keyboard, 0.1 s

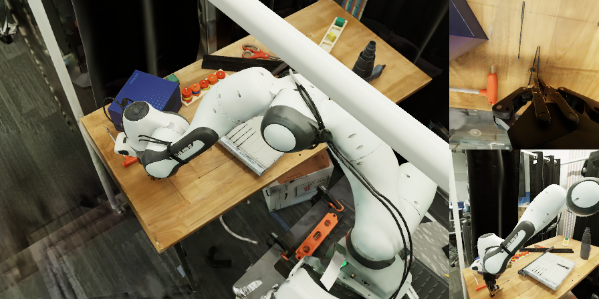R -241 1219 678, 0 100 1, 66 1 -75, 2. Camera 1234, -1 84 54, 100 1 0

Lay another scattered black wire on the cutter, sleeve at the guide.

> x2
